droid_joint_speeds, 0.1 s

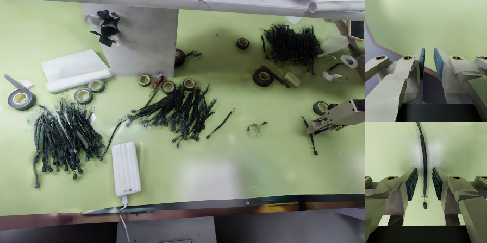R joints 48 44 113 75 -56 41 12, 524 -533 26, -1 0 -100, -8 -100 0, 23. L joints -77 78 63 -99 -127 79 -54, 505 501 132, -23 52 -82, 3 -84 -54, 14. Base. Head -8 65. Camera 344 -5 566, 40 -11 -91, -8 -99 8

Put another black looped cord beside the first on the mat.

[0.37, -0.04, 0.01, 0.04, 0.00, 0.37, 0.00, 0.69, 0.00, 0.00, 0.00, 0.00, 0.00, 0.00, 0.00, 0.83, 0.000, 0.000, 0.00, 0.00, 0.00]
